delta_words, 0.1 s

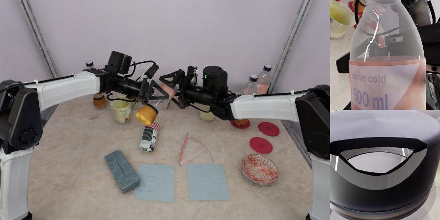R 7 411 609, -84 12 53, 29 92 25, 94. L -9 428 567, 93 36 -1, 28 -73 -62, 61. Camera 654, 0 65 76, 100 0 0

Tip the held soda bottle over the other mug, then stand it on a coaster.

R up 2 tipaway 0 close 4 L close 27
